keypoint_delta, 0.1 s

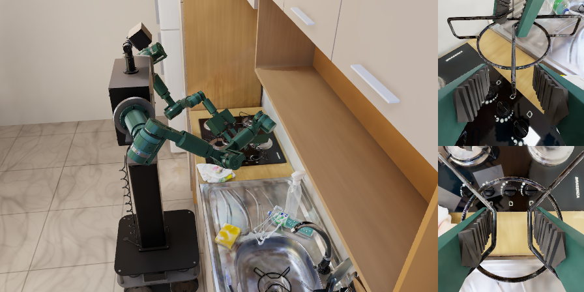R 161 1126 1637, -6 88 46, 99 0 12, 42. L 84 1125 1697, 60 65 -47, -62 0 -79, 45. Camera 1273, 0 56 83, 100 0 0

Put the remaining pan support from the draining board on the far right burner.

R500500500541500505459500495 L506507495528499534473499464
